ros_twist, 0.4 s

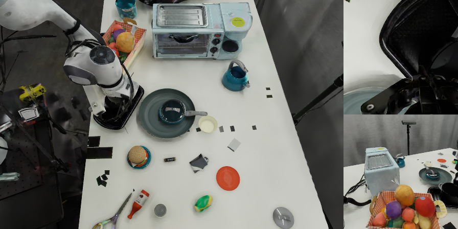R 501 37 70, -1 3 -100, -9 100 3, 4. Camera 519 -478 935, 17 42 -89, 93 -37 1

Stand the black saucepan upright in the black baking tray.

twist: {linear: {x: 0.000, y: 0.000, z: 0.000}, angular: {x: 0.00, y: 0.00, z: 0.00}}
gripper: {position: 0.004}
